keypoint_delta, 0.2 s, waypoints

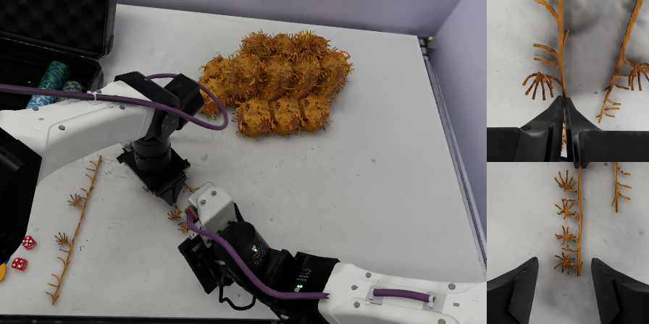R 29 676 201, -53 64 55, 71 -1 70, 55. L -45 699 300, -1 100 -1, 72 1 69, 3. Camera 717, 11 87 48, 99 -13 0

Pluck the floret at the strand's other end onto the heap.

R499509501498497501498497501 L500500500497500497503500503
